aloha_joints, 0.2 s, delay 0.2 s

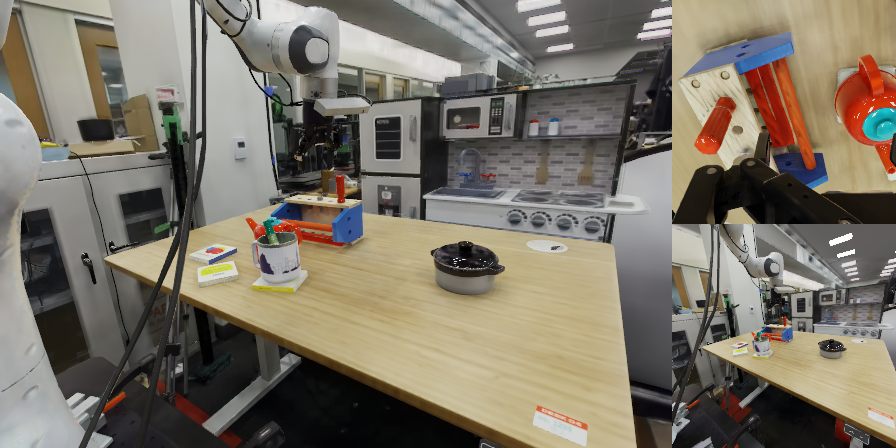R joints 15 24 -10 -93 17 122 -76, 685 124 237, 7 18 -98, -96 29 -1, 88. Camera -20 -415 348, 79 55 -29, 55 -83 -6
[0.269, 0.420, -0.166, -1.631, 0.296, 2.134, -1.330, 0.99]

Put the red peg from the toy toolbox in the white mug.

[0.271, 0.720, -0.205, -1.149, 0.200, 1.892, -1.215, 1.00]
